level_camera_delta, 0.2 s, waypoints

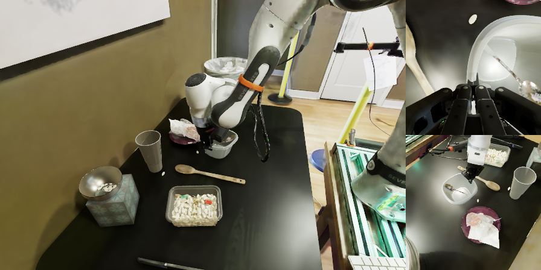R 13 561 653, 13 97 19, 53 -23 82, 4. Camera 641, -2 60 80, 100 4 0

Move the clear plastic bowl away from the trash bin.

R499507500502500500496
